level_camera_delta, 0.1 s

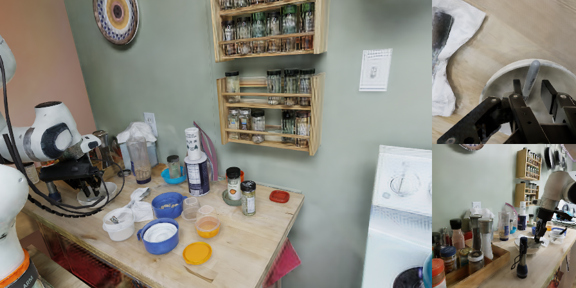R -479 442 795, 1 97 24, -100 1 -1, 25. Camera 516, -3 35 94, 100 8 0

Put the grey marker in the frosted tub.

R498515505501501500499
